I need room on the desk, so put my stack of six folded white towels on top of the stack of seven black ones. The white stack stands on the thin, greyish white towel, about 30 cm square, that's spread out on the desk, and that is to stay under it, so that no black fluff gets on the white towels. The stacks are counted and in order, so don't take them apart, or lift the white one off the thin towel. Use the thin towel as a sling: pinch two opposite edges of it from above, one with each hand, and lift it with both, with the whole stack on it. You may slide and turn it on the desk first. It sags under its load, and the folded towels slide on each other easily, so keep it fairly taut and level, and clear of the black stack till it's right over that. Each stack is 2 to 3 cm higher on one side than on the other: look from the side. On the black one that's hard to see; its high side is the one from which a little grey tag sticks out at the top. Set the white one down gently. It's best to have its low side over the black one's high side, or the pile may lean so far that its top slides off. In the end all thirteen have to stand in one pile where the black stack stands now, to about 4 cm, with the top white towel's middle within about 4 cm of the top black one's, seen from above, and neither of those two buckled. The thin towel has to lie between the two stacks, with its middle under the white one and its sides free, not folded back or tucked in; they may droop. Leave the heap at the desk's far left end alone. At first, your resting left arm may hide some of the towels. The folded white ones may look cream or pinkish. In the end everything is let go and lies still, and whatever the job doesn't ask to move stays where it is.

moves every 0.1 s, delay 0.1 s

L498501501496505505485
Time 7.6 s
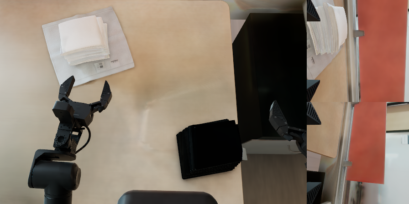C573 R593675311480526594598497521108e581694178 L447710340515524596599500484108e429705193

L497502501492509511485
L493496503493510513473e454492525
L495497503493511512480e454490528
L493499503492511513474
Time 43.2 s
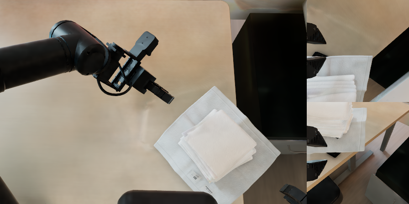C573 R590695244464580547557559443028e587600150 L511701315556582488555452431027e417605281

hold
hold
hold
hold
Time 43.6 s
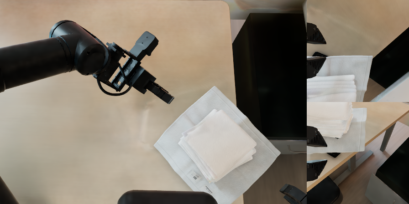C573 R590695244464580547557559443028e587600150 L511701315556582488555452431027e417605281

hold
hold
hold
hold
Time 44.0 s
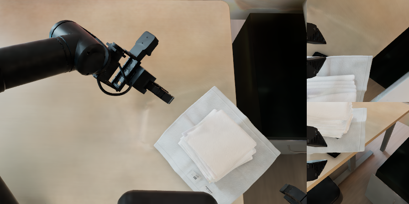C573 R590695244464580547557559443028e587600150 L511701315556582488555452431027e417605281

done
